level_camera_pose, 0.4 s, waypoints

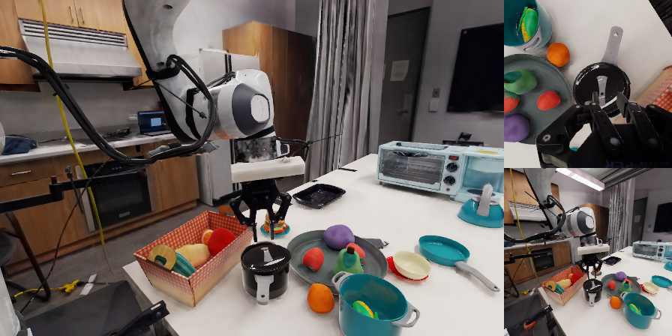R 16 292 499, 6 99 -11, -99 5 -12, 34. Camera 433, -1 26 96, 100 3 0
R504573375506599489401505488034

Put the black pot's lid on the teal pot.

R505580376507599490401506489034
